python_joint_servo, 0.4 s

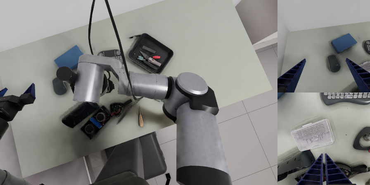R joints -53 -34 50 -103 -53 89 -15, 347 -55 70, 14 14 -98, -15 -98 -16, 8. L joints -7 8 6 -137 15 84 92, 435 211 195, 79 -14 -60, -16 -99 2, 103. Camera 214 -191 702, 11 -4 -99, -33 -94 0
right.servo_j([-0.918, -0.592, 0.868, -1.792, -0.925, 1.555, -0.269])
right.gripper.move(0.008)
left.servo_j([-0.130, 0.144, 0.112, -2.392, 0.259, 1.465, 1.612])
left.gripper.move(0.103)

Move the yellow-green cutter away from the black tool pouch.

right.servo_j([-0.772, -0.669, 0.684, -1.910, -0.922, 1.738, 0.337])
right.gripper.move(0.009)
